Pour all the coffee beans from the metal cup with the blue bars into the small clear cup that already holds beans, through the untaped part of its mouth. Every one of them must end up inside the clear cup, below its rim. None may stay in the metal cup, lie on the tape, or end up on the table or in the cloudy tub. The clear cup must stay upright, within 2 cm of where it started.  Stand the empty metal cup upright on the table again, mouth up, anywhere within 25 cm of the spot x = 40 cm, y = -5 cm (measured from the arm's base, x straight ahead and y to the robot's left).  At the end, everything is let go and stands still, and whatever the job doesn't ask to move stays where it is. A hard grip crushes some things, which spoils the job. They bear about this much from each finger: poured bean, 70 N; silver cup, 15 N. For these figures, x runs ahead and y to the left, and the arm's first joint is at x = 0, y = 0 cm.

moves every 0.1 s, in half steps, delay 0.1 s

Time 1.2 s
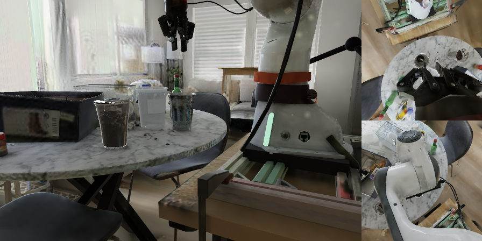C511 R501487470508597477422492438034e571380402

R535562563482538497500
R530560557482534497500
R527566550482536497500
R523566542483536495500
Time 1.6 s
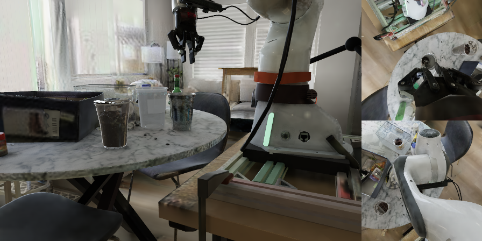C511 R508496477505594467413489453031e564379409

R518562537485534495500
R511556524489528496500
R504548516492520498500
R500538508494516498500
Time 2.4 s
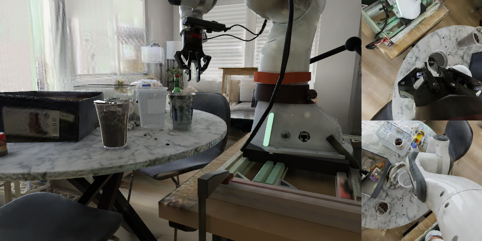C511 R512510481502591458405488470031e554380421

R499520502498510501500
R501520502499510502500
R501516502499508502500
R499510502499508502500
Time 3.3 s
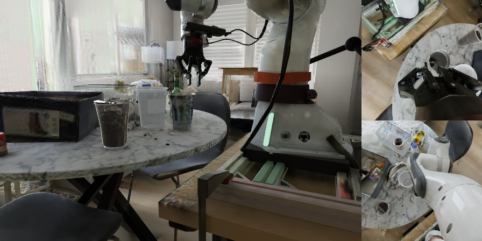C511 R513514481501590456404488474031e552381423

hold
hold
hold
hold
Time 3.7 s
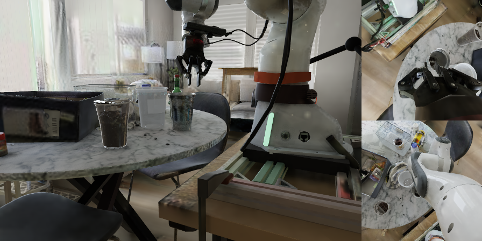C511 R513514481499590456404487475031e552381423

hold
R496512493500500500494
R494522486500500500494
R494538477500500500495
R494546473
R492538477
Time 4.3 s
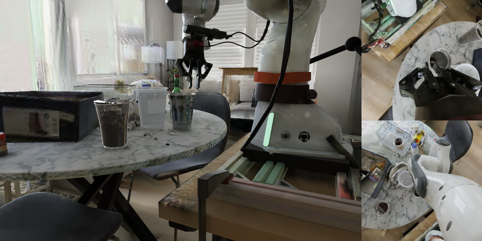C511 R513517479499590457404487477024e552381423

R491536481
R493530483
R492528485
R494524486
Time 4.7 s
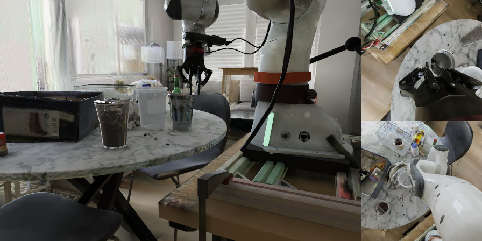C511 R513522477499590456403488478024e550382425

R493522488500494500500
R493520489499494502500
R493520489499494502500
R492514491501494502500
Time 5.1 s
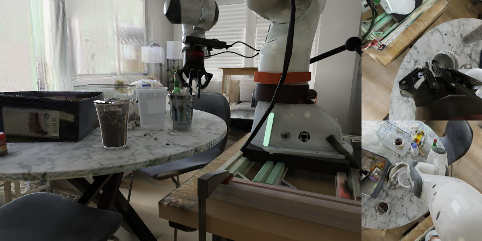C511 R513525475499590456403488478024e549382426

R492512491501494502493
R492512491499494502493
R492508491499494502500
R494506494499494502500
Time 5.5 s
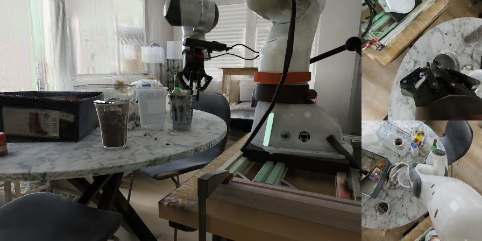C511 R513527474499590457403489478017e548382426

R493504496499494502500
R492502498499494502500
R492502498501494502500
R494502498
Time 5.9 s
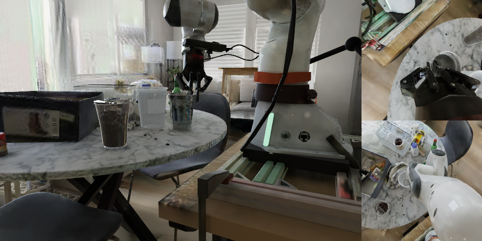C511 R512527474499590457403488477017e548382426

R496502499
hold
R500500500500498500490
R500500500500500500490
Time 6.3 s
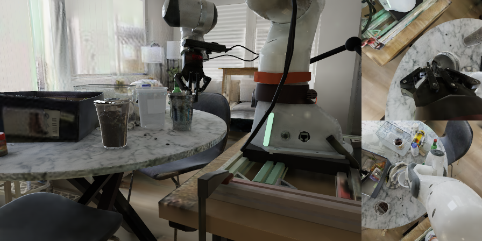C511 R512528474500590457404488475016e548382426

R500500500500500500493
hold
hold
hold
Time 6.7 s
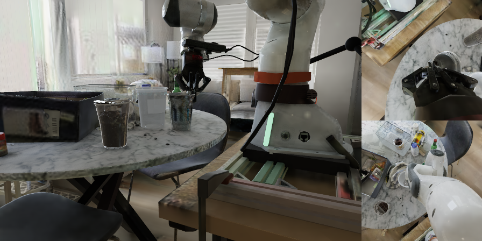C511 R512528474500590457404488475007e547382426

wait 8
R500500500500500500506
R500500500500500500506
hold
hold
hold
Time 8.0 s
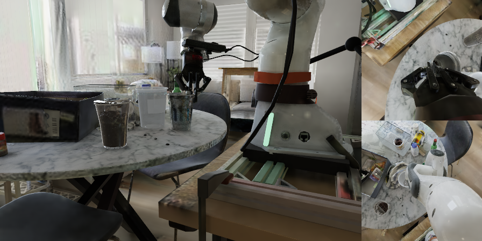C511 R512528474500590457404488475013e547382426

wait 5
R500500500500500500493
R500500500500500500493
hold
hold
hold
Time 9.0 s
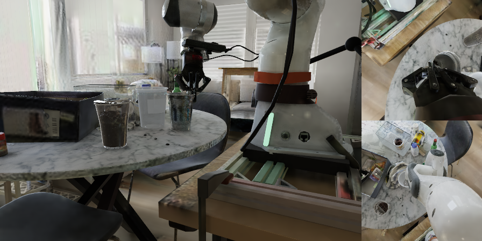C511 R512528474499590457404488475007e548382426

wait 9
R506484494
R510470488
R520442477
R527416466
R536394459
R543384457
R538408466
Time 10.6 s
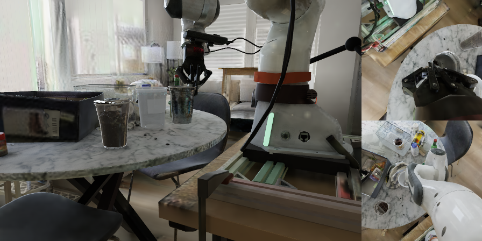C511 R513520471500590456404487474007e554380420

R531440474
R525468480
R523484486
R522490490498502493500
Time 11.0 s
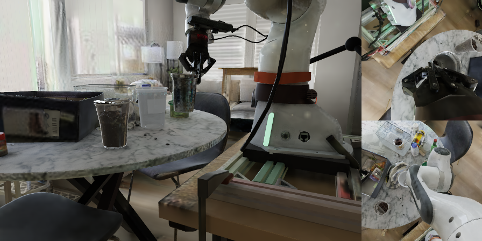C511 R515511468498590457404485474007e562379412

R520490496498502493500
R516488496
R509490499
R504492499
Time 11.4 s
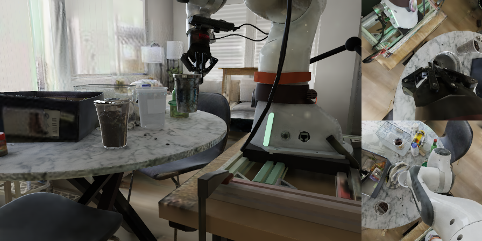C511 R517511467500590456404488475007e563379411

R502494501
hold
hold
hold
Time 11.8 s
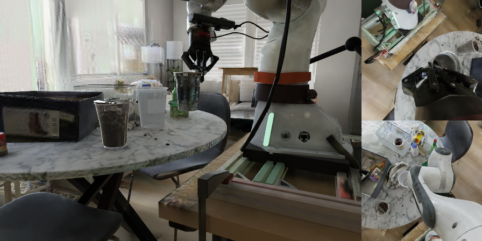C511 R517510467500590457404488475007e564379410

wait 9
R491492489506496495500
R484480476512494489500
R470462455523488480500
R458444439531484474500
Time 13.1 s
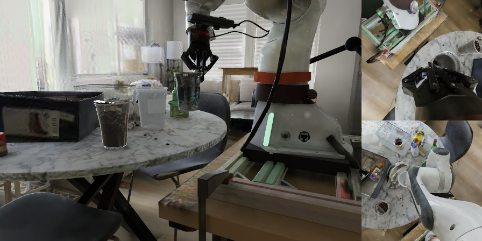C511 R517509466504591458404492473007e565379409

R448434430538482472500
R449430428542482471500
R450436432544482474500
R450444439544482474500
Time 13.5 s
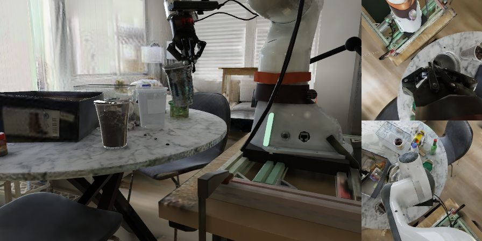C511 R509501457522594475407512464007e569380400

R448452444544482474500
R446458452544482474500
R440460458544482474500
R432464462543482476500
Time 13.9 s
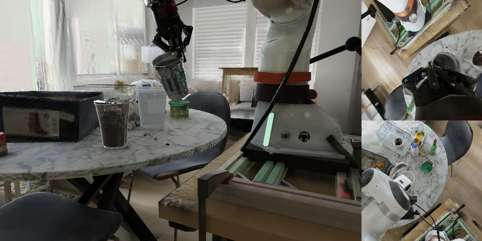C511 R502494448536593499414533461007e571381394

R426470467541482475500
R421478470541482475500
R418488475541482475500
R415496476541482475500
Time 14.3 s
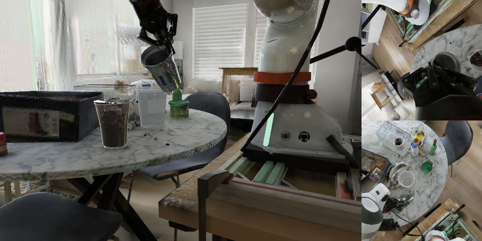C511 R494489444545586525423552463007e566380393

R412506479541482475500
R410512481541482477500
R412520486537484480500
R418524487532486483500
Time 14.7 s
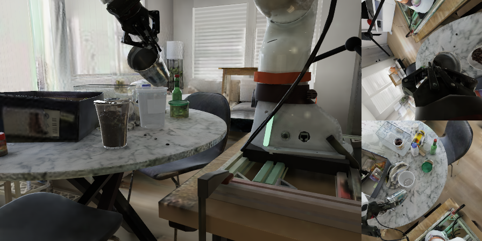C511 R484488442551571549433568471007e553380398

R428524490527490485500
R440524492522492488500
R449522490517494491500
R457520489513494491500
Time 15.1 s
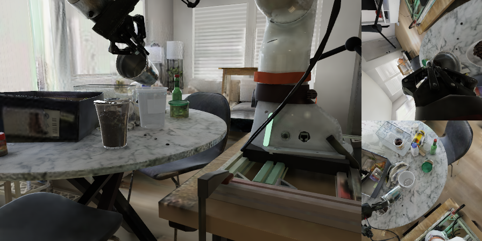C511 R476490443552559562439576479007e538382405

R462518488511494493500
R466516488510494495500
R468514488510494495500
R470514489510494495500
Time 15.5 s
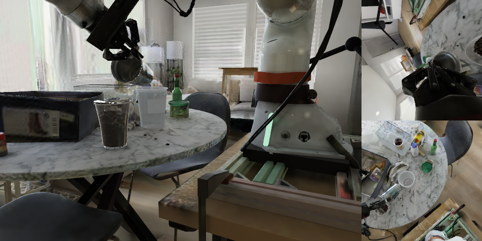C511 R472492444552552568442579483007e531384409

R475512486506496495500
R479512485
R484508485
R488506486
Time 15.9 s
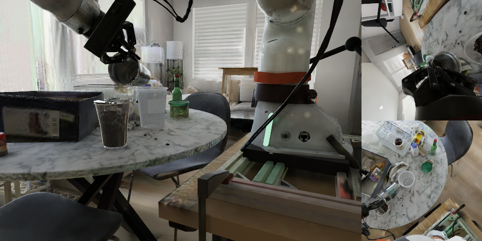C511 R470493444551549570443581485007e527386410

R490504486
R490504484
R491506487
R495504490
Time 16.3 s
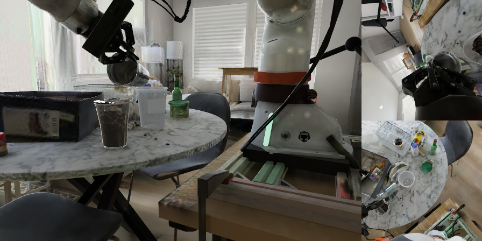C511 R469493443551549571443581485007e526386411

R497504495
hold
hold
hold
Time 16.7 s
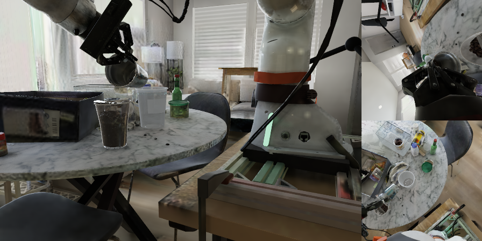C511 R468494442551549571444581484007e525387411

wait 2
R499510498509500497500
R496520493520500496500
R492530485528500492500
R489538480530498490500
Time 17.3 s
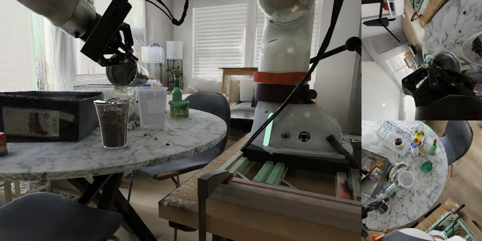C511 R469494442552544573445583489007e522388411

R487534479530500490500
R486526483528500492500
R485518487525502493500
R486512490523502494500
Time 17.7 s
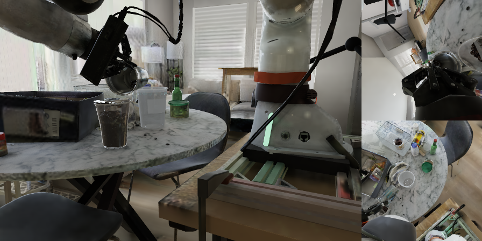C511 R468498438553530579449586501007e511395412

R488506490518502495500
R490504493516500495500
R491502495514500496500
R491502495511500497500
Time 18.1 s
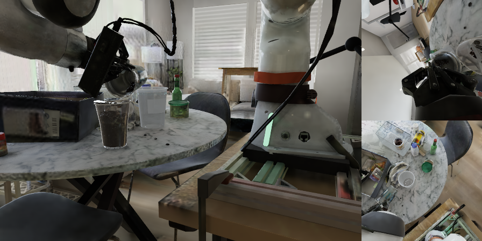C511 R467499436554521581451587510007e505400412

R492502498509500497500
R494500498507500498500
R494500500507500498500
R496500501507500498500
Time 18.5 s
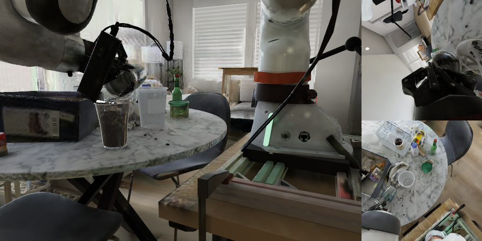C511 R467499435554517582452587514007e502403411

R496500501505500497500
R496502499505500497500
R496502499
R496502499506500500500
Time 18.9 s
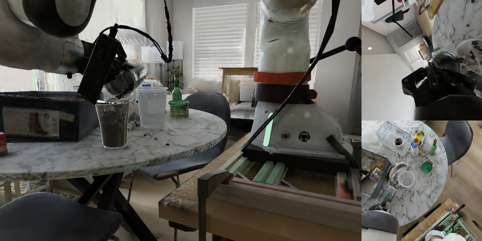C511 R467498435555514583453587516007e501404410

R496502501507500498500
R496502501507500498500
R496504501
R496504501
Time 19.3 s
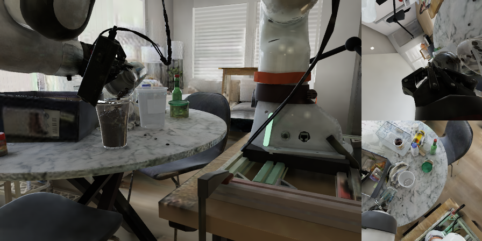C511 R467498434555512583453586519007e500405410

R496502499504500499500
R496502499505500497500
R496502499507500498500
R496502499507500498500
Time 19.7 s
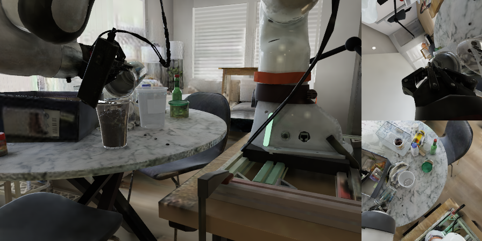C511 R466498434555510583454586520007e499406409

R496502499507500498500
R497502497
R495502496507500498500
R495502496507498498500
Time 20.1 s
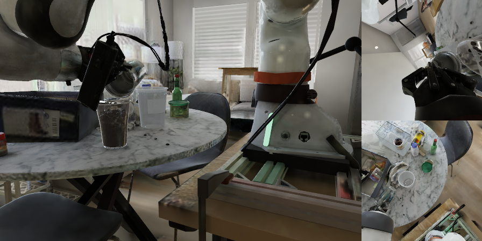C511 R466498434555506583455586523007e497408409

R495504494509498499500
R495504494509500497500
R497504497507500498500
R496504499
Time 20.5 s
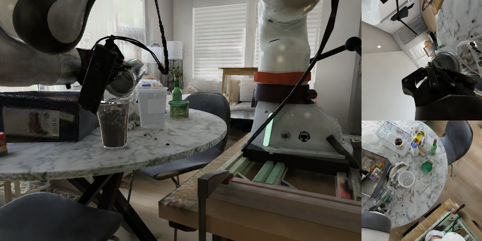C511 R466498433555502584455586527007e496409408

R498504501
hold
hold
hold
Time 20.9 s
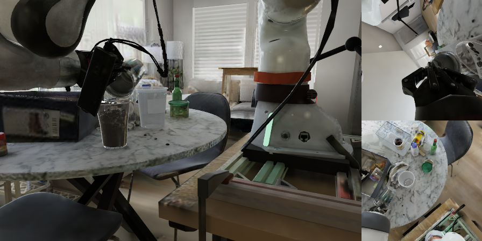C511 R466498432555501584456585528007e495411407

hold
hold
hold
R501498498491500501500
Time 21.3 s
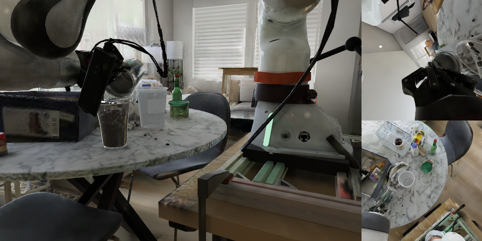C511 R466498433555501584456585528007e495410407

R501494498482500503500
R507488498466500508500
R513478498455500511500
R525468499445500515500
R537462503443500516500
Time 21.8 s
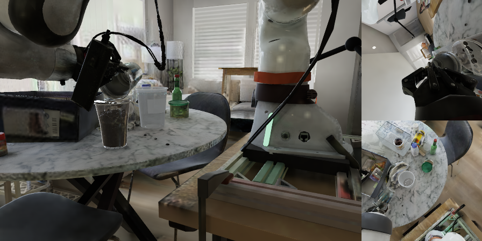C511 R464499432555513583453587518007e499406408

R544462505443500516500
R550466507443498516500
R556472507445496515500
R560478508445496515500
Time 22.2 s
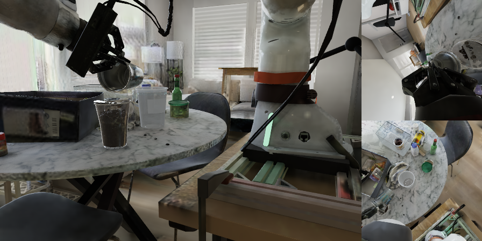C511 R466495431554539575447584495007e514393410

R564482511447496515500
R565486512447496517500
R566492516449496518500
R568496519449498518500
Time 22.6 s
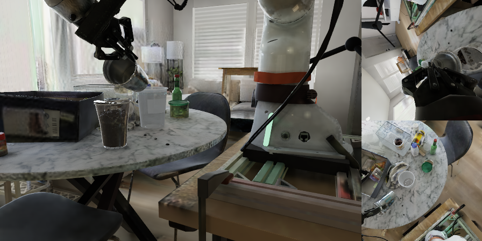C511 R471493432550561561441576472007e533384406

R570504524449498518500
R570510526448498520500
R569518527450498520500
R569524527450498520500
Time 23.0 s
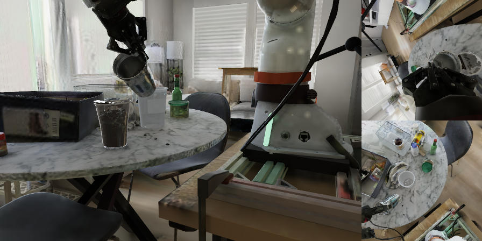C511 R478494435546578542437562454007e549380401

R569532527450498520500
R568538529450498520500
R566544531450498520500
R563548532450500520500
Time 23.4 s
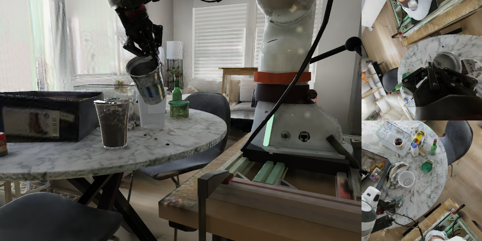C511 R486498439540589520433543440007e560379399

R561554531450500520500
R559558533450500520500
R555564532450500520500
R551568532450502520500
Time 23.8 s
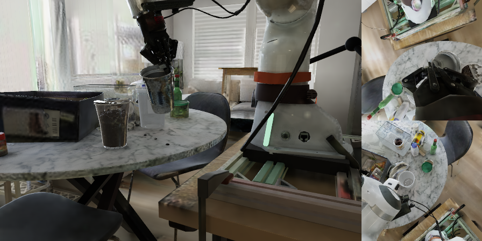C511 R495505445533594496430521431007e563379401

R543574530450502520500
R535574530453502517500
R525560522464502514500
R514556517476502509500
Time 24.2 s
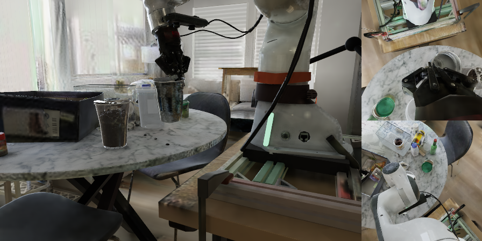C511 R502514450525593473429498429007e560379408

R505548512486502506500
R501542509492502506500
R501538509494502505500
R503532509494502505500
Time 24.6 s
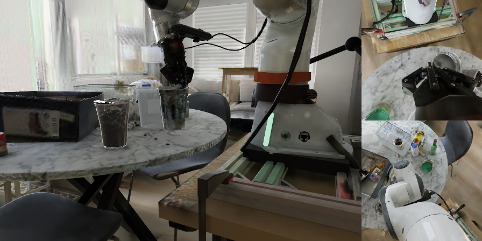C511 R504521451524591465430491429007e554379414

R503528509494502505500
R503526509496504505500
R501524509496504505500
R501524509496504505500
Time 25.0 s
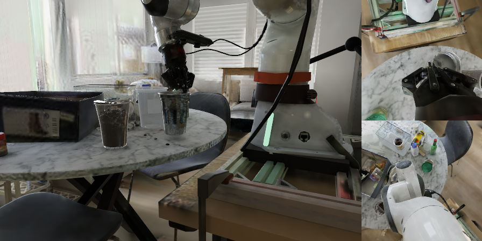C511 R505524452524590464430490429007e550380416

R502520507496504505500
R500514506
R498510506
R498506506
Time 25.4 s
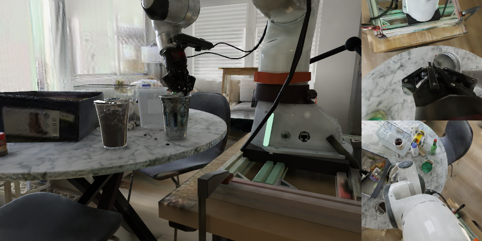C511 R505526452523590463430489430007e549380418

R499504504
R499504504
R499504502
R500504500
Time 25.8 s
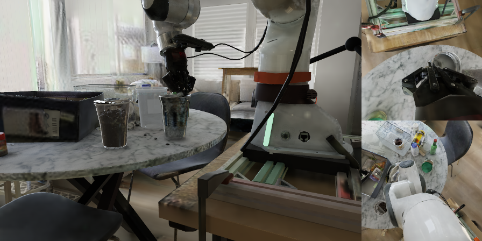C511 R505527453522590462429488430007e548381418

R501504498
R499502496
R500502494
R502500494
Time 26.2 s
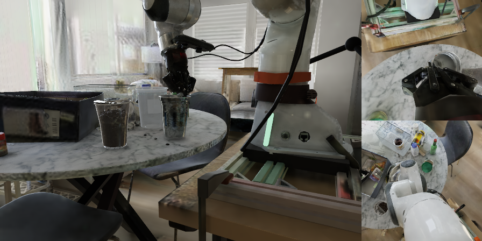C511 R505527453521590462429487431007e548381419

R501500496
hold
hold
R500498500502500501524
